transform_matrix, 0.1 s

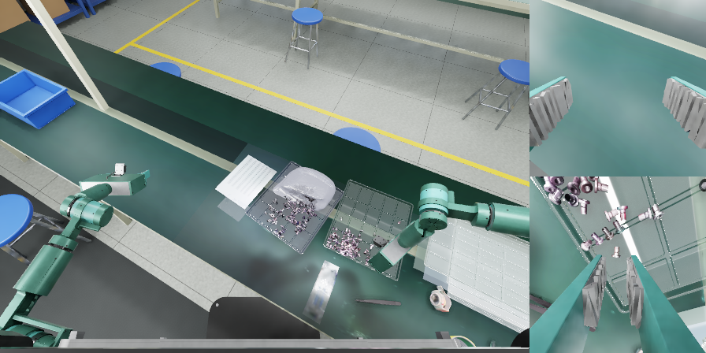R 286 -370 34, 0 1 -100, 59 -80 -1, 18. L 562 455 104, 76 -2 -65, 0 -100 2, 80. Base. Camera 61 -2 843, 56 0 -83, 0 -100 0
right matrix: 0.804 0.594 -0.003 0.286 0.594 -0.804 0.009 -0.370 0.002 -0.009 -1.000 0.034; gripper: 0.018
left matrix: 0.653 -0.005 0.758 0.562 0.014 -1.000 -0.018 0.455 0.757 0.022 -0.653 0.104; gripper: 0.080
base: 0.000 0.000 0.000

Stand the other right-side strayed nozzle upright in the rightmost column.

right matrix: 0.803 0.596 -0.003 0.286 0.596 -0.803 0.009 -0.369 0.003 -0.009 -1.000 0.031; gripper: 0.017
left matrix: 0.653 -0.006 0.758 0.562 0.013 -1.000 -0.019 0.455 0.758 0.022 -0.652 0.104
